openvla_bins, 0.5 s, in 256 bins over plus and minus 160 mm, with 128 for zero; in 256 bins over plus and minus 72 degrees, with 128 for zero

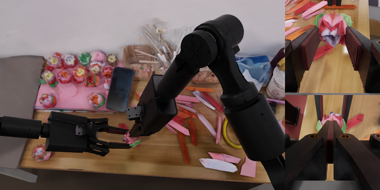R -22 106 675, -31 50 81, -13 -87 48, 0. L -49 129 713, 86 18 47, 10 85 -51, 35. Camera 761, -8 -46 -88

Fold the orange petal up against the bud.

142 118 122 128 128 128 60 128 128 128 128 128 128 101
